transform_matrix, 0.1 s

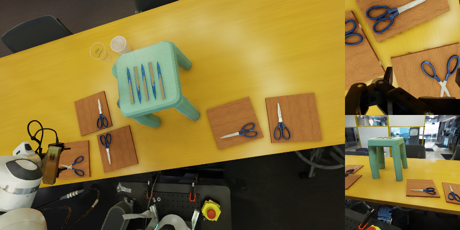R 334 477 196, 3 -3 -100, -99 12 -4, 84. Camera 452 -196 965, 11 22 -97, 3 -98 -22
matrix: -0.123 -0.992 0.034 0.334 -0.992 0.122 -0.027 0.477 0.023 -0.037 -0.999 0.196; gripper: 0.084

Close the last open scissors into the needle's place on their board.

matrix: 0.061 -0.998 0.001 0.297 -0.998 -0.061 -0.003 0.544 0.003 0.000 -1.000 0.137
